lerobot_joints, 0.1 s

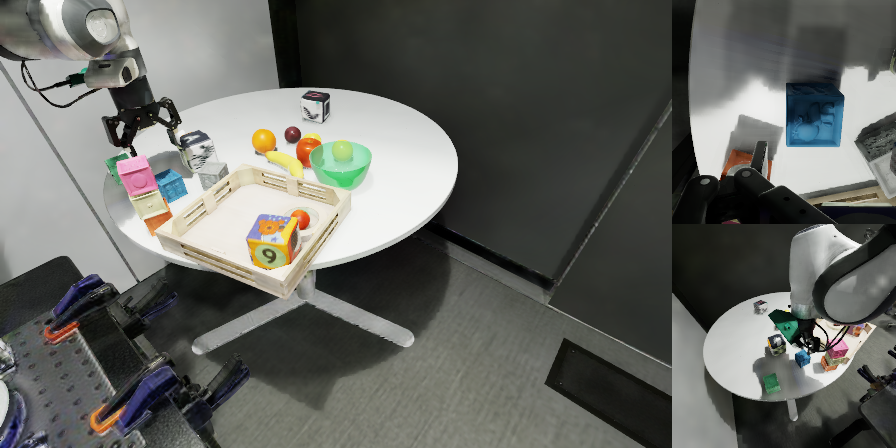R joints 30 23 8 -124 -2 146 128, 449 342 115, 0 0 -100, 100 2 0, 84. Camera 207 -418 487, 56 51 -66, 66 -75 -2
{"j1.pos": 29.9, "j2.pos": 23.2, "j3.pos": 7.8, "j4.pos": -124.2, "j5.pos": -2.1, "j6.pos": 146.4, "j7.pos": 128.4, "grip.pos": 100}

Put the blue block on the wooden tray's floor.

{"j1.pos": 30.5, "j2.pos": 28.6, "j3.pos": 7.4, "j4.pos": -122.9, "j5.pos": -3.4, "j6.pos": 150.5, "j7.pos": 128.0, "grip.pos": 100}
